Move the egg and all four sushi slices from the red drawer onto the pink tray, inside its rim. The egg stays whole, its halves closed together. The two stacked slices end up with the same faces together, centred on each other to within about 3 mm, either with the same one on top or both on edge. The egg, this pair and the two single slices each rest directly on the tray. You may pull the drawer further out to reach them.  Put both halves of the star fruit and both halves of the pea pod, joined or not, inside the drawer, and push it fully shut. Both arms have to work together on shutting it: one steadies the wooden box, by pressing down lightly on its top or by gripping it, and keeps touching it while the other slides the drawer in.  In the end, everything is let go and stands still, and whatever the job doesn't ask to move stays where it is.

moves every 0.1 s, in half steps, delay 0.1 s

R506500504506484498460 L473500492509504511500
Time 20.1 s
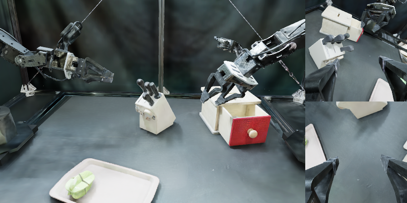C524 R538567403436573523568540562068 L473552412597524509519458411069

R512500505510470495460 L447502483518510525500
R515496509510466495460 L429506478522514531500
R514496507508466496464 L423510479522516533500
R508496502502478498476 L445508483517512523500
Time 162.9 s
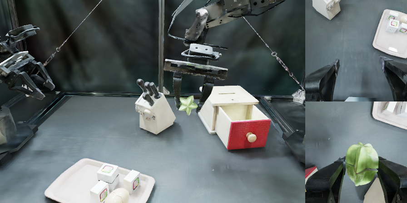C524 R524567389485592464401489511039 L432560404576565501503498400069

R584522533491488489490
R584524533491490489490
R586526531491490487490
R584524531489488487490
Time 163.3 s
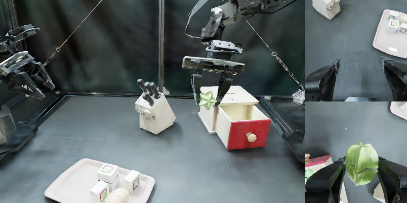C524 R537567395489592461401490503039 L432560404576565501503498400069

R586526531489488487490
R586526533489488487490
R582526529489490487490
R559526518491492487490
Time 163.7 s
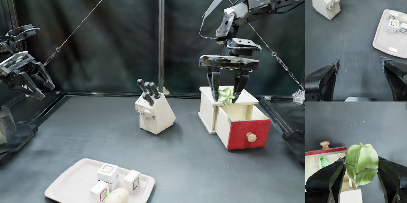C524 R550567402494591458401491496039 L432560404576565501503498400069

R551526513491494489490
R549526509491494489490
R547524511489494489490
R541524510489496489490
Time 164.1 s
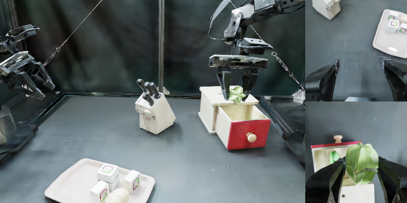C524 R558567405496590457401492492039 L432560404576565501503498400069

R534524506491496489490
R530522502491496489490
R528522500491496489490
R528522500491496489490
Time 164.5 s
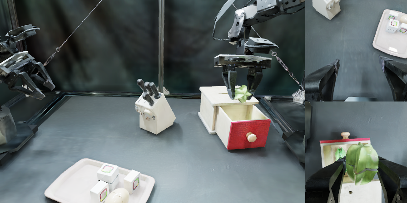C524 R562567407498590457401492489039 L432560404576565501503498400069

R528522500491498489490
R526522500489498489490
R520522499491498491490
R516522495491498491490
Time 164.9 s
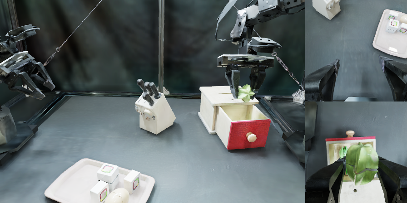C524 R565567409499590456401493488039 L432560404576565501503498400069

R512522493491498491490
R512522493491500491490
R512522493491500491490
R512522493491500491490
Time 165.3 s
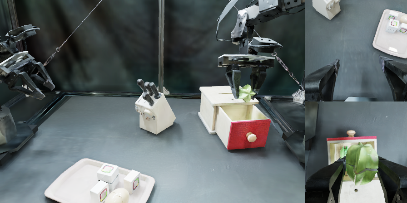C524 R565568409499590456401493488039 L432560404576565501503498400069

R508518496494500492490
R506510498496500494490
R504506498
hold
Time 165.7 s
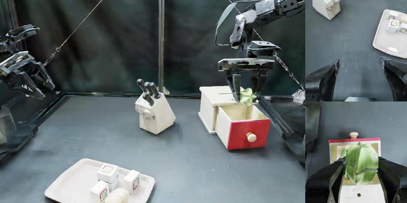C524 R566570408502588453401496488039 L432560404576565501503498400069

hold
hold
hold
R502518500 L516474499500500500460
R506536500 L532448500500498502460
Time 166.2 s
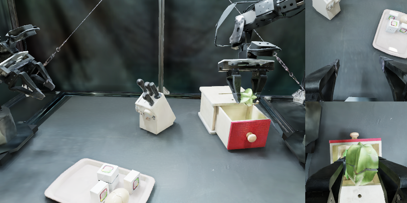C524 R566571408503588453401497488039 L432560404576565501502498400062

R504530502 L528454502500496500460
R502532506500500502490 L534450502500496500464
R500538508 L544440499500496500476
R500530508 L536452500500498500494
